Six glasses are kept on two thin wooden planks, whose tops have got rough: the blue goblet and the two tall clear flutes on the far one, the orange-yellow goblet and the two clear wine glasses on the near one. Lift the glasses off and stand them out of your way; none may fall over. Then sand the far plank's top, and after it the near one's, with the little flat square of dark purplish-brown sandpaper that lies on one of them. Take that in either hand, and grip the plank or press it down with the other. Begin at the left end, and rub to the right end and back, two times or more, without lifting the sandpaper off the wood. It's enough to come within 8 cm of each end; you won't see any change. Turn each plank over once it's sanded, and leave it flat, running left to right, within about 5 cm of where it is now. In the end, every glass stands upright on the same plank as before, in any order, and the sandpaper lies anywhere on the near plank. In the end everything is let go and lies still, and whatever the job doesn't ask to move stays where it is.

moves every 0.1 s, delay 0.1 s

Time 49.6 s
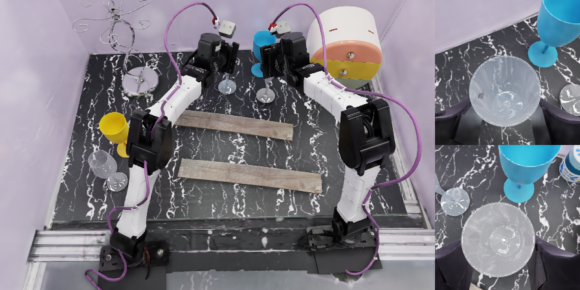C561 R538699434470549582594500534052 L504699444536537585592501460051

R501510497 L497508494497501501490
R501511497499500499540 L497508494497501501540
R501512497499500499540 L497508494497501501540
R501511497499500499534 L497507494497500501534
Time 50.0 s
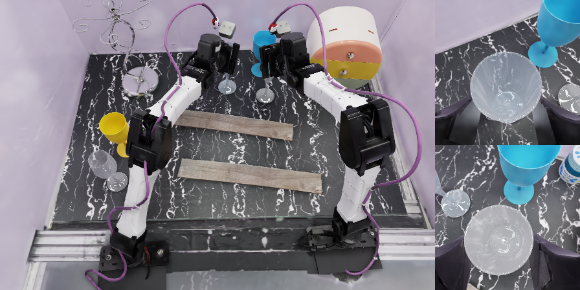C561 R537698435469547583594500534089 L504701444536539585592501460088

R501514496 L498500496
R501515496497500498500 L499495498
R501511497497500498500 L499493499
R500508498 L499496499
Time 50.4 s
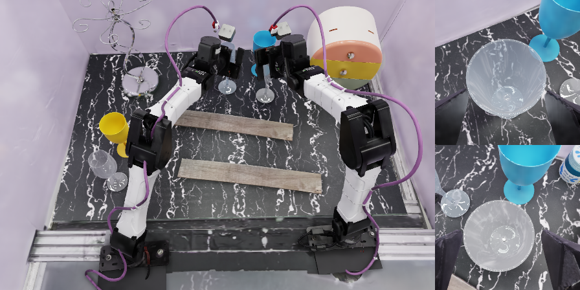C561 R538700434470548582594500534091 L503702443536539585592501460090

R500506499
R500506499 L499503500
R502501496 L498500497
R503496493 L497495494
